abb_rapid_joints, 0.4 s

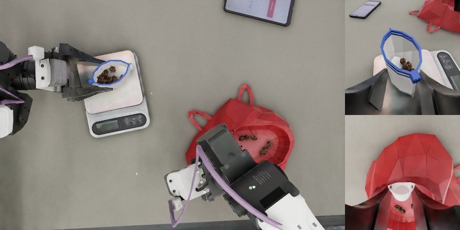R joints 35 90 51 -49 -6 -74, 211 -173 33, -6 12 -99, 94 33 -1, 34. L joints -8 129 57 60 79 12, 396 86 57, 6 -100 -3, -100 -6 0, 49. Camera 302 0 706, 2 -9 -100, 2 -100 9
T_ROB_R: MoveAbsJ [35.0,89.9,51.3,-49.2,-6.3,-73.9], vmax, fine, tool0;
T_ROB_R: g_MoveTo 34.4;
T_ROB_L: MoveAbsJ [-7.5,128.5,56.6,60.4,79.0,12.0], vmax, fine, tool0;
T_ROB_L: g_MoveTo 49.1;

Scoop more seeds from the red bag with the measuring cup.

T_ROB_R: MoveAbsJ [30.1,87.9,51.1,-48.7,-19.5,-78.9], vmax, fine, tool0;
T_ROB_R: g_MoveTo 24.3;
T_ROB_L: g_MoveTo 44.5;
